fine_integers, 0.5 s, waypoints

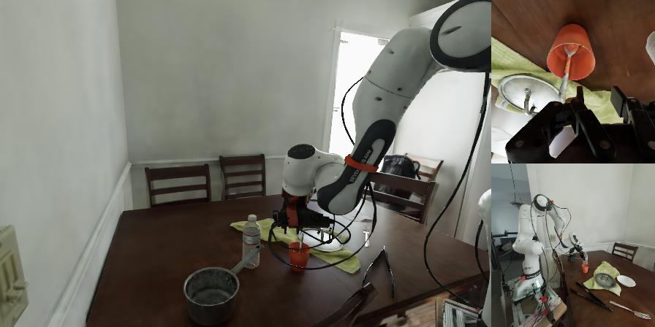R 521 -140 156, 22 -39 -90, 83 56 -4, 36. Camera 167 573 556, 61 -77 -21, -78 -63 3
52053,-14022,15567,12684,24206,-3461,3584

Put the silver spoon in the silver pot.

50526,-18227,15694,14140,22692,-3743,3619
